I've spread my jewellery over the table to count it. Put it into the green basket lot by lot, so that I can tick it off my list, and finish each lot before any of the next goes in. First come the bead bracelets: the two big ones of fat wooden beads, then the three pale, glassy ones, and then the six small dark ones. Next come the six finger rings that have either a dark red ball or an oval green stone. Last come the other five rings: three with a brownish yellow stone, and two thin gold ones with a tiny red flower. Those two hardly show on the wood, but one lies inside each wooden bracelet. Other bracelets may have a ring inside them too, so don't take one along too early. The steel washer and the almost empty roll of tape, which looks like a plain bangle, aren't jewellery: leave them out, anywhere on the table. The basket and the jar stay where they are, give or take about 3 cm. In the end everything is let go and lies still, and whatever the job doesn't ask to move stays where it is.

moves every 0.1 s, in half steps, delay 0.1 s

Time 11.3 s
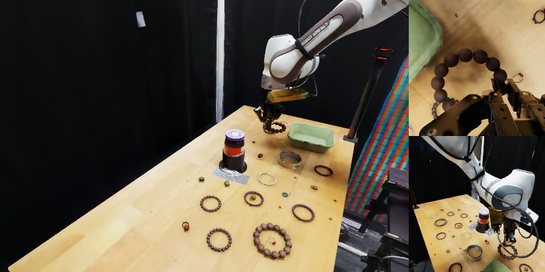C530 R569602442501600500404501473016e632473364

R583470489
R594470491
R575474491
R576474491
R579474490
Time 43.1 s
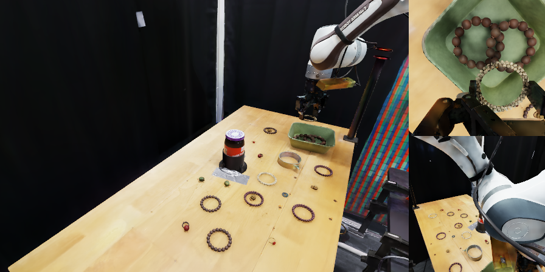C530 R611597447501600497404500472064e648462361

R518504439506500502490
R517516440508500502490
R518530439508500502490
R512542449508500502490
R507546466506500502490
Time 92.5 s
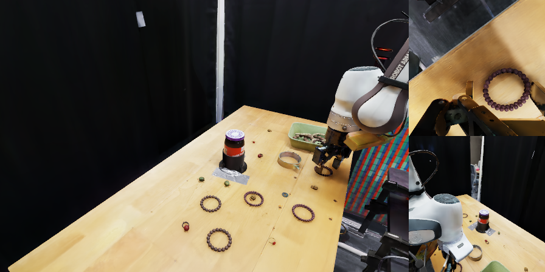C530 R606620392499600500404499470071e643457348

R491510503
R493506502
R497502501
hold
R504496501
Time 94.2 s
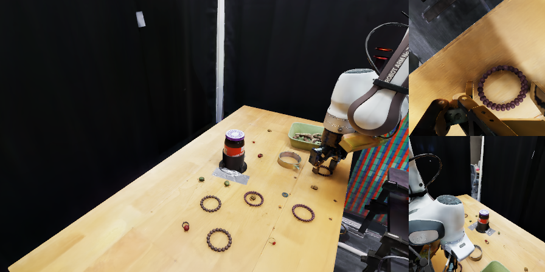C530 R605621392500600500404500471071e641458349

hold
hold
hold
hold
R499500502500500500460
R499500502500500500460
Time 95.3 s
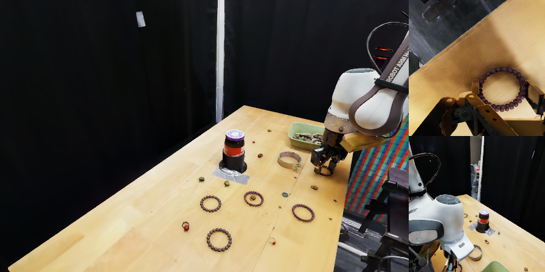C530 R605621392500600500404500471059e642457348

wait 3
R500486500
R500472500
R499444510
R499418523
R498404558
R498398590
R499420605
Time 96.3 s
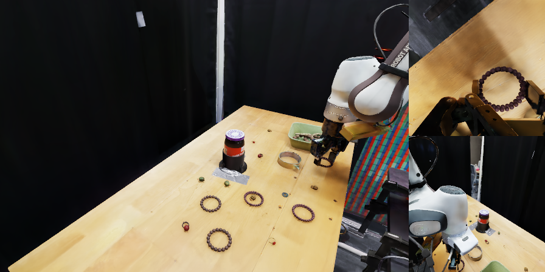C530 R604607400499600500404499472059e648454344

R500444609
R501466606
R500486571
R497498573
R495504580
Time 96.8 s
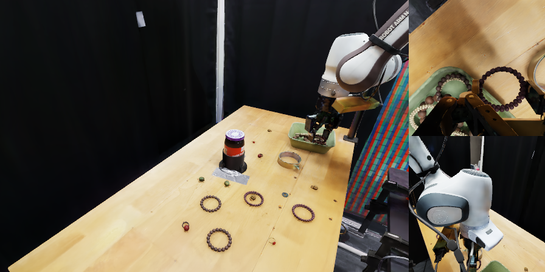C530 R604600416499600501404499473059e650454345

R494504595
R495506578
R497518581
R495526580
R494530578
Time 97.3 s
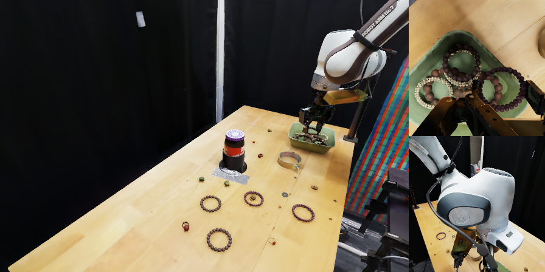C530 R604599429499600501404500472059e647457352

R495542568
R494552551
R494556538
R492544525
R492538518
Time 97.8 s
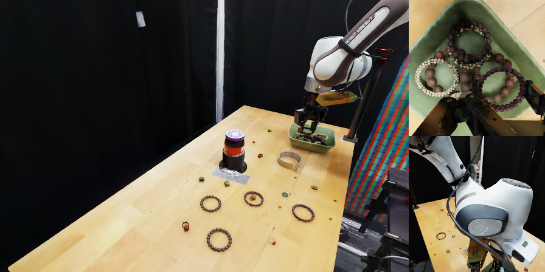C530 R604605436501600500404501472059e644461358

R492534512
R492532510
R492532510
R492526512
R492526512
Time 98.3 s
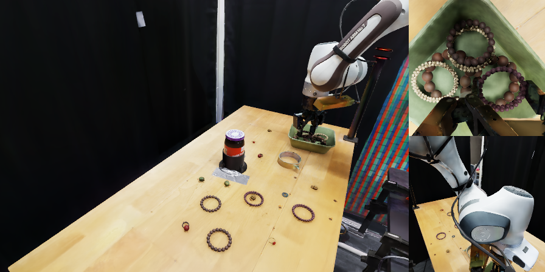C530 R604609436502600498404501472059e643464360

R490528511
R491530510
R491528510
R490522511
R490518511
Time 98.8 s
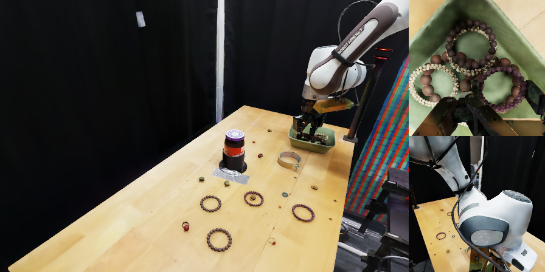C530 R605612436502600498404501472059e642465361

R488514511
R488512511
R488512511
R491512510
R494510506
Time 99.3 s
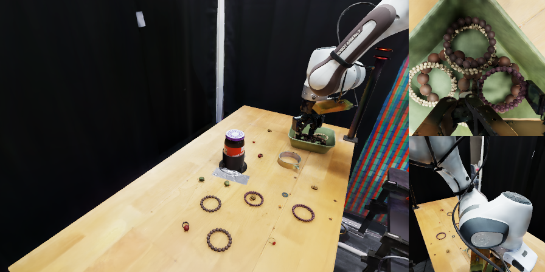C530 R604613437500600499404500472059e641466362

R497506503
hold
hold
hold
hold
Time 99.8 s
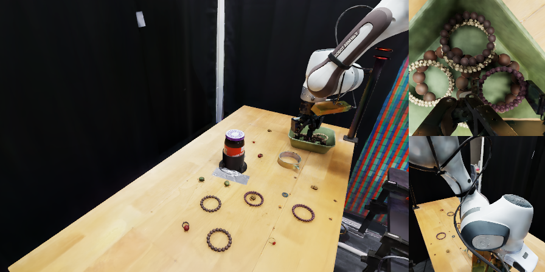C530 R603614438500600499404500471059e641467363

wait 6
R501496498500500500514
R501494498500500500509
R503480497500500500509
R504466495
R499442477
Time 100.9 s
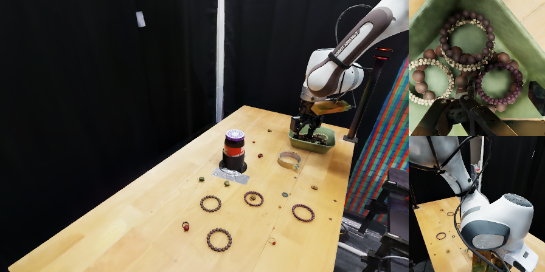C530 R603612438499600500404499471068e642465362

R495424456
R483430429497500497507
R471442408497500497507
R465460394497502495505
R477476415497502495500
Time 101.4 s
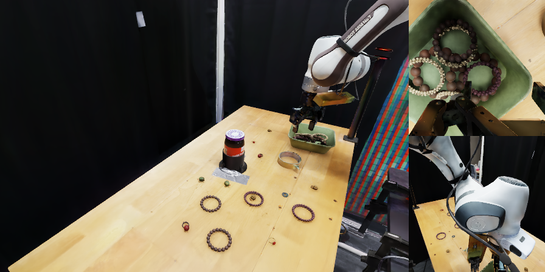C530 R596602429497600500405497470075e644460354

R479490417498502493500
R478498419498504493500
R469504414500504494500
R476504431499504496500
R472504430
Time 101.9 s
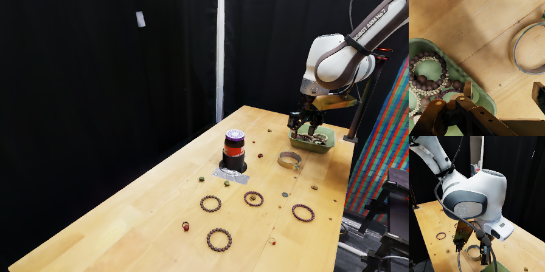C530 R590602416498600498405498470075e644457349

R470504429
R463506421503504497500
R471504436505504497500
R469506433505502497500
R470506429505504497500
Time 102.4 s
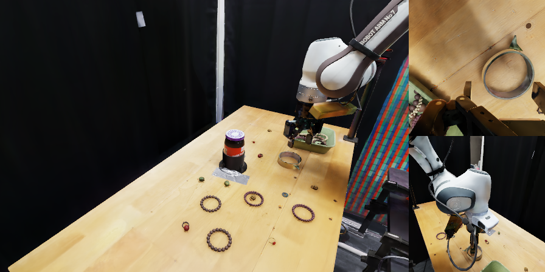C530 R583603404499600498405498470075e642456345

R467508422
R474506437
R474506432
R475506429
R472506417
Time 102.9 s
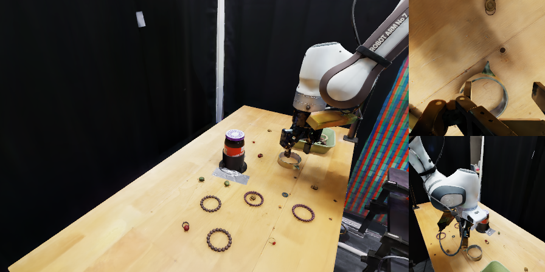C530 R576605392499600498404498471075e641456342

R479504434
R481504429
R482506427
R479508415
R487506431
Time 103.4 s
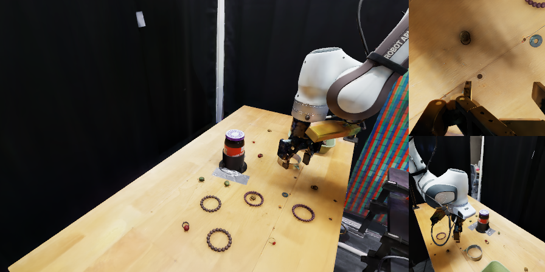C530 R570607376499600498404499471075e639456339

R491506425
R496506423
R495506412
R498504430
R501508427
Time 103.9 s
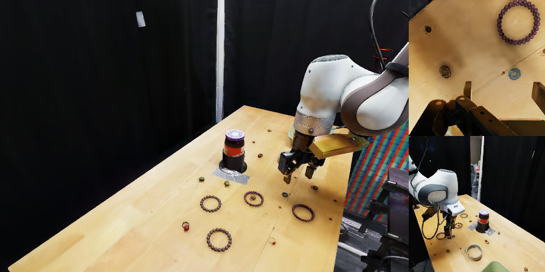C530 R568609363500600498404499471075e637455335

R501512425
R504514423
R503524427
R503528440
R503532453
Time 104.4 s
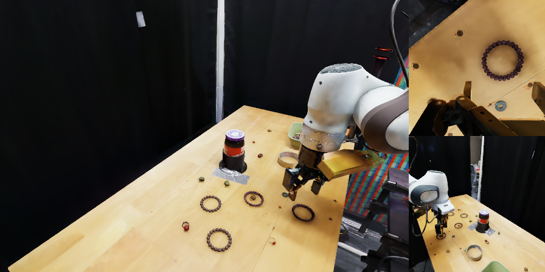C530 R568611351499600499404499471075e636456333

R501528471
R502532482
R501532492
R500534494
R500534494
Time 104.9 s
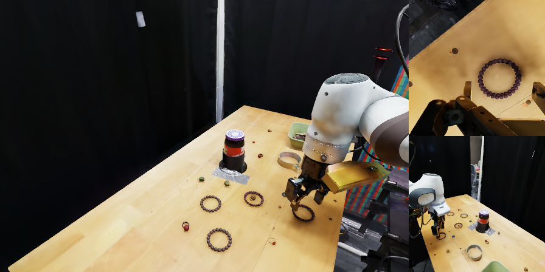C530 R568615347499600499404499471075e633457332

R499526496
R499526497
R498526499
R496528501
R496524501
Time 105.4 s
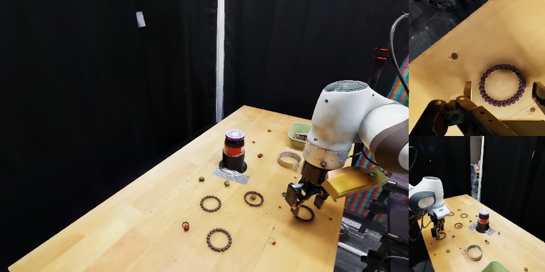C530 R569618347499600499404499471075e631458333

R496520501
R494514500
R493512502
R493510502
R495510503
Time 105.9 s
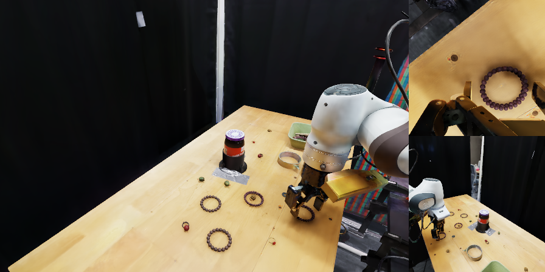C530 R568619347499600499404499471075e629459334

R496510501
R496508499
R498504499
hold
hold
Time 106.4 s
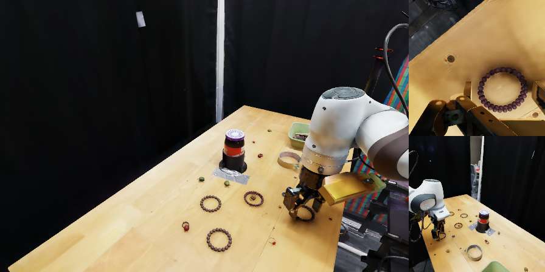C530 R568621346500600500404500472075e628460333

hold
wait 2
R502498501500500500460
R502498501500500500460
R502498501500500500460
R502498501500500500460
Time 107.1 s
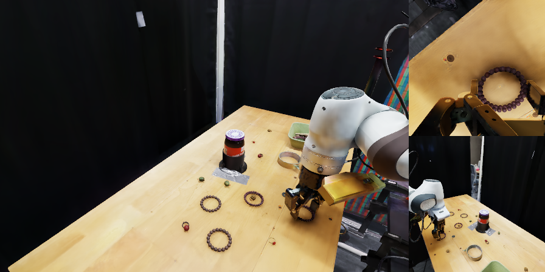C530 R568621347500600500404500472059e628460333

R503500499500500500460
R503500499500500500460
R503500499500500500460
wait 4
R501484498
R500468500
R507444517
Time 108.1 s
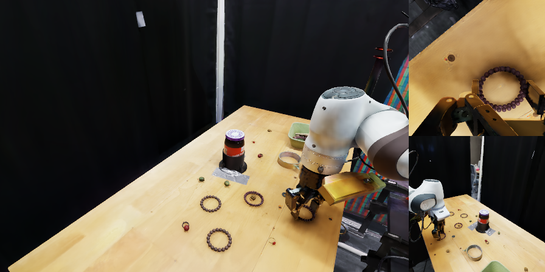C530 R568620347500600500404500472059e629459333

R516424535
R531424559
R542432577
R547444583
R540462559495498496490
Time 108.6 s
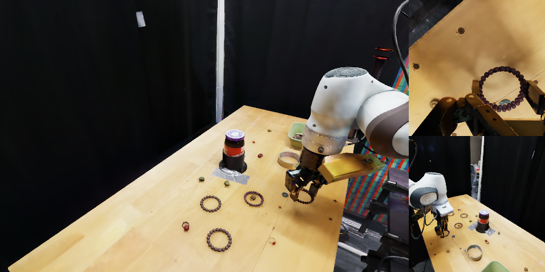C530 R570610358498600502404499473059e636455333

R538472559495496496490
R538478563495496496490
R541478574495496496490
R533480559495498496490
R532478563495498496490
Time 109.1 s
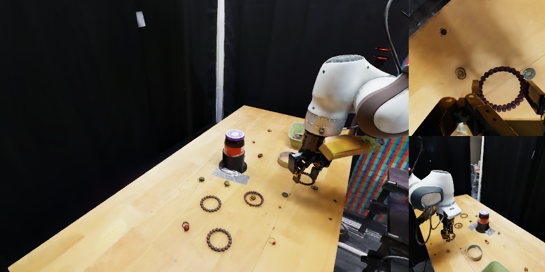C530 R576608371498600502404499474059e641454335

R531478567495496496490
R531476580495496496490
R526480563495496496490
R524480567494498498490
R526480569494496498490
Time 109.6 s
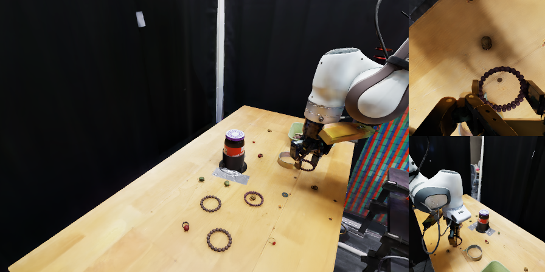C530 R581606383499600502404500474059e644453338

R528480581494496498490
R524484562494496498490
R523484566494498498490
R524486569492498498490
R526486580492496498490
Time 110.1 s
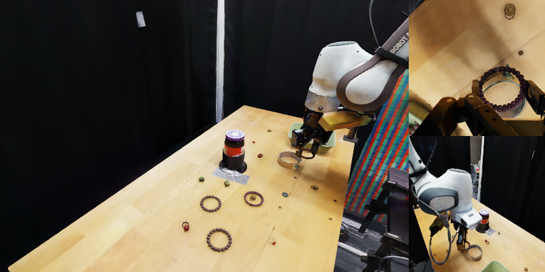C530 R586603396499600503404500474059e645454341

R519490565492496498490
R519492569492496498490
R521494572492496498490
R523494583492496499490
R518496567492498499490
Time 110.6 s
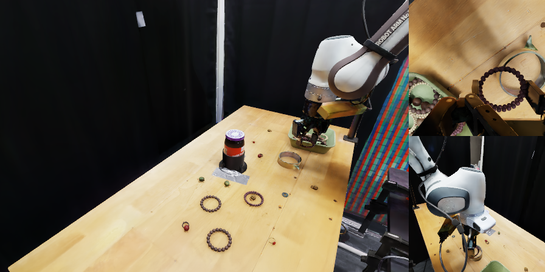C530 R592601410500600503404500473059e646454344

R519496569492498499490
R520498574492496499490
R523496583492496499490
R516498566492496499490
R517508569492496499490
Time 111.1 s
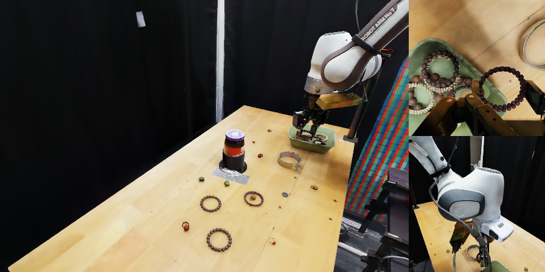C530 R597599424500600503404501474059e646457349

R517516569492496499490
R519520569492496499490
R518534561491496501490
R512542548491496501490
R507544536493496502490
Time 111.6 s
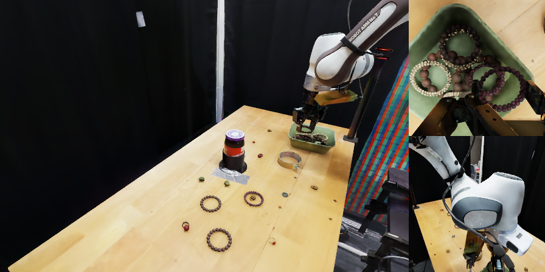C530 R602603434501600502404501473059e644460355

R499534523493496502490
R493530515495498503490
R492526512
R491524510
R491524510
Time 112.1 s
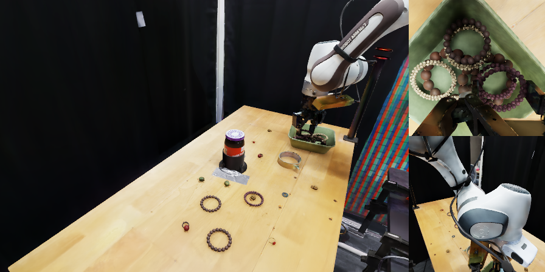C530 R603608436502600500404502474059e642463359

R491520510498496506490
R491520510498496506490
R491520508498496506490
R491522508
R489518507
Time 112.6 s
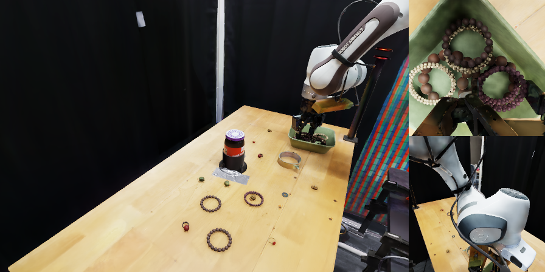C530 R604611436502600501404502473059e641465361

R489514507
R489510507
R489506509498498506490
R487504508498498506490
R489504507
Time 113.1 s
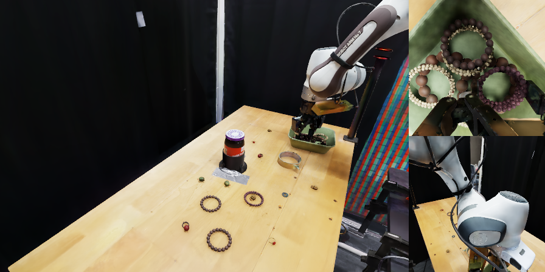C530 R603612436501600500404501473059e641465361

R494504506
R497504503
hold
hold
hold
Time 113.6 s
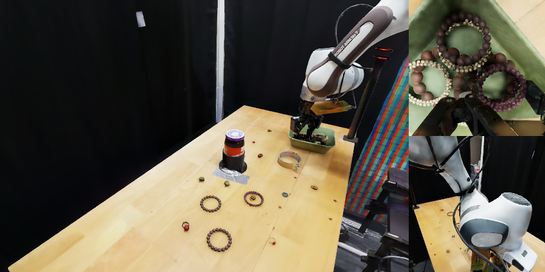C530 R602613437499600500404499472059e641466362

hold
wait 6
R501496498500500500514
R501496498500500500509
R501480496500500500509
R504466495
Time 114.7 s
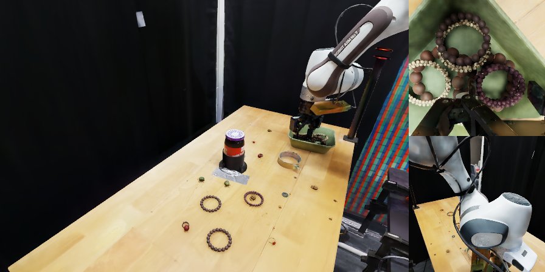C530 R602613437499600500404499472068e641466362

R493440477498500499507
R485420455499500497507
R470426429497500497505
R460440411
R455456401497502495500
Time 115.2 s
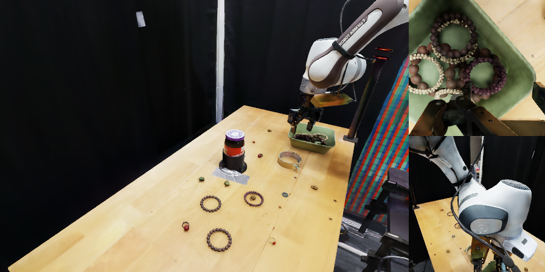C530 R595602432497600501404497471075e643461356

R472474419497502495500
R471486421498502493500
R470494423498502493500
R460498417498502493500
R468498431498502493500
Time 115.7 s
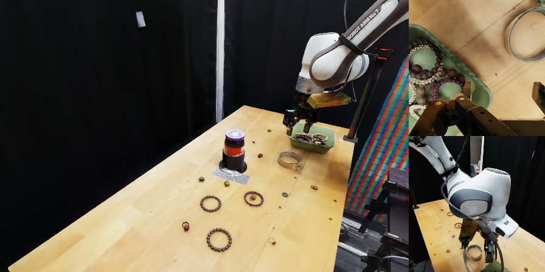C530 R587601420498600500404498471075e642458350

R465498432499502496500
R464498431
R457500425
R465500438
R464500438
